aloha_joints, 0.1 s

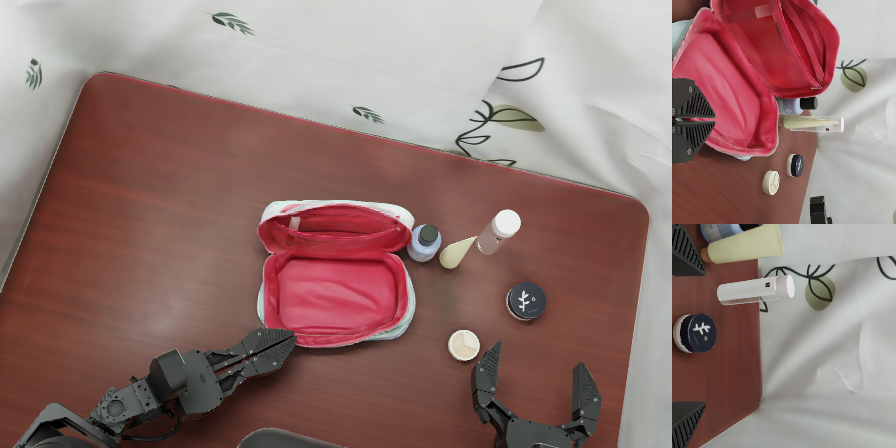R joints 62 -10 1 -142 -7 2 -8, 307 -241 91, 95 1 -32, 0 -100 -2, 108. L joints 59 22 5 -136 3 0 -32, 228 100 53, 63 -68 -38, -73 -68 0, 3. Camera 156 7 1018, 26 7 -96, 25 -97 0
[1.033, 0.387, 0.088, -2.378, 0.050, -0.005, -0.552, 0.02, 1.084, -0.170, 0.018, -2.486, -0.126, 0.030, -0.146, 1.00]

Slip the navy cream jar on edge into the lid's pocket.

[1.033, 0.387, 0.088, -2.378, 0.050, -0.005, -0.552, 0.01, 0.888, -0.175, 0.121, -2.432, -0.118, 0.216, -0.304, 1.00]
